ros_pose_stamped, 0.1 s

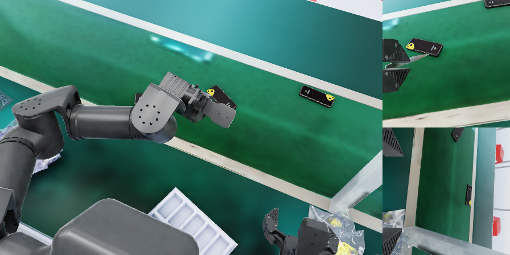R 378 -242 122, 81 10 -58, 11 -99 -1, 108. L 566 93 124, 52 0 -86, -85 17 -51, 9. Camera 39 -107 972, 46 21 -86, 42 -91 0
right_pose: {position: {x: 0.3779, y: -0.2419, z: 0.1224}, orientation: {x: -0.886, y: -0.048, z: -0.459, w: 0.032}}
right_gripper: {position: 0.1078}
left_pose: {position: {x: 0.5657, y: 0.0934, z: 0.1239}, orientation: {x: -0.622, y: 0.736, z: -0.174, w: 0.203}}
left_gripper: {position: 0.0094}

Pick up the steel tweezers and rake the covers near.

left_pose: {position: {x: 0.5590, y: 0.0710, z: 0.1077}, orientation: {x: -0.702, y: 0.642, z: -0.265, w: 0.160}}
left_gripper: {position: 0.0000}
